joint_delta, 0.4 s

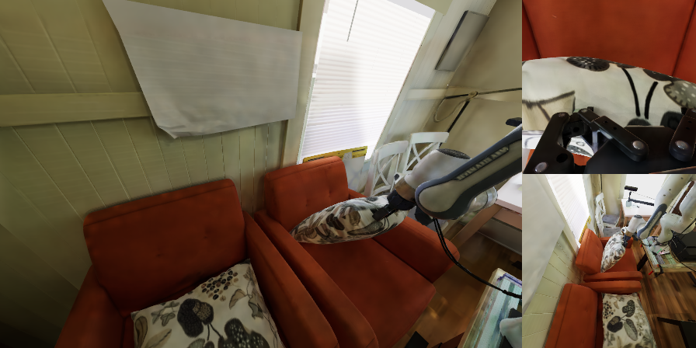R joints 38 3 -38 -162 14 177 -10, 423 -24 44, 22 -1 -98, 6 100 0, 88. Camera 256 663 548, 73 -45 -52, -50 -86 3

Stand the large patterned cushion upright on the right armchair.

R504529516585518471497501
